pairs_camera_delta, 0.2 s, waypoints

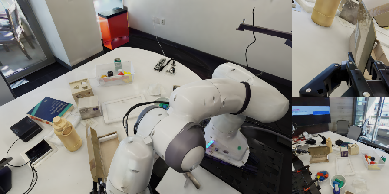R -228 402 735, -34 -48 81, 81 -59 0, 24. Camera 904, 0 -70 -72

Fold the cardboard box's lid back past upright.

position x=-1 y=-5 z=-7 rotation rx=+0.4 ry=-0.4 rz=+0.5 grip=+8
